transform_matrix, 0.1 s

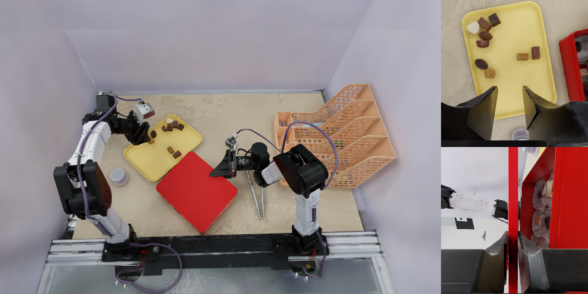R 251 11 111, 0 100 -6, 14 -6 -99, 11. L 404 271 151, 41 -59 -70, -82 -57 0, 40. Camera -144 10 979, 51 -3 -86, -3 -100 2
right matrix: 0.991 0.137 0.005 0.251 0.004 -0.064 0.998 0.011 0.137 -0.988 -0.064 0.111; gripper: 0.011
left matrix: 0.397 -0.821 0.410 0.404 -0.575 -0.571 -0.586 0.271 0.715 -0.003 -0.699 0.151; gripper: 0.040

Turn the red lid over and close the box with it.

right matrix: 0.987 0.160 -0.003 0.250 0.011 -0.051 0.999 0.013 0.160 -0.986 -0.052 0.104; gripper: 0.000
left matrix: 0.399 -0.820 0.410 0.404 -0.574 -0.572 -0.586 0.271 0.715 -0.001 -0.699 0.151
